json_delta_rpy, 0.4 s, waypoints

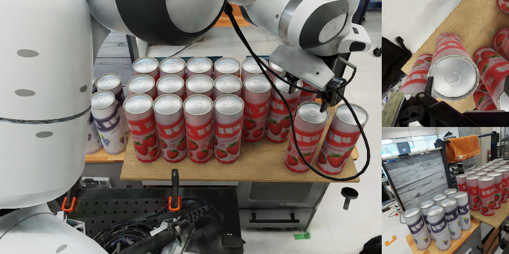R 487 -442 311, 1 -2 -100, 71 70 -1, 88. Camera -131 -209 908, 66 6 -75, 5 -100 -4

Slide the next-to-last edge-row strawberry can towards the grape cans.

{"arm": {"position": {"x": 0.1, "y": -15.4, "z": -27.1}, "rotation": {"roll": 1.9, "pitch": 0.9, "yaw": 1.3}}}
